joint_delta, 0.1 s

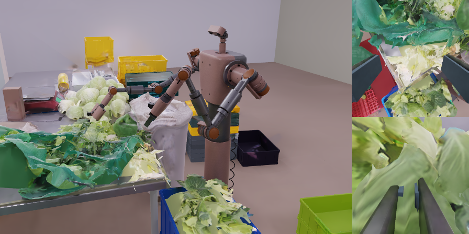R joints 158 -90 -86 -26 2 52 -8, 838 -301 53, 66 6 -75, 8 -100 0, 7. L joints -135 -79 97 -113 -37 120 5, 577 367 287, 47 -33 -82, -58 -81 0, 78. Camera 942 1740 825, -32 -88 -34, -94 34 0

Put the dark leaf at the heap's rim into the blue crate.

R498503498494496519498498
